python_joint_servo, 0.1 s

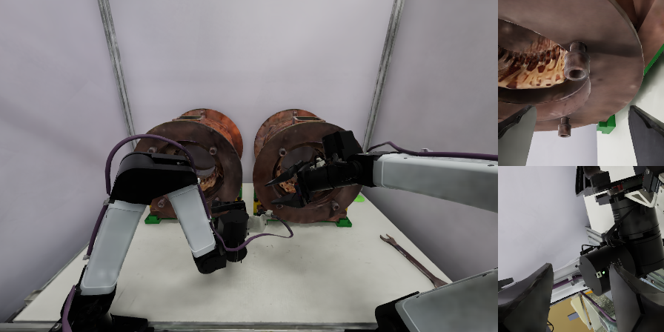R joints 23 65 51 -21 -38 70, 238 -65 239, 37 82 -43, -22 -38 -90, 45. L joints -59 117 38 73 -75 77, 319 109 108, 96 26 -1, 2 -13 -99, 73. Camera -238 -42 500, 93 8 -37, 9 -100 0
right.servo_j([0.407, 1.140, 0.899, -0.358, -0.661, 1.223])
right.gripper.move(0.045)
left.servo_j([-1.037, 2.045, 0.666, 1.278, -1.302, 1.345])
left.gripper.move(0.073)

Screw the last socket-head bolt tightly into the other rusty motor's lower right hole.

right.gripper.move(0.044)
left.servo_j([-1.045, 2.019, 0.655, 1.254, -1.322, 1.326])
left.gripper.move(0.074)
